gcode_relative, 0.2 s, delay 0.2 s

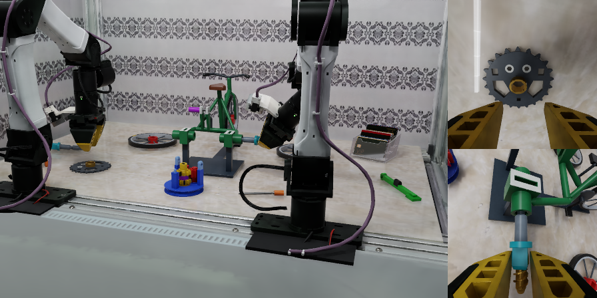R 297 -149 95, 26 66 -70, 92 6 39, 16. L 233 292 61, 1 0 -100, 97 22 1, 40. Camera -865 -412 398, 92 29 -27, 30 -95 1

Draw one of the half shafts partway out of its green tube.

T1 G91 G1 X0.3 Y-1.9 Z-1.6 A0.0 B0.0 C0.0 S0.0
T2 G91 G1 X-4.9 Y-3.5 Z-9.6 A0.0 B-0.1 C-0.2 S41.0
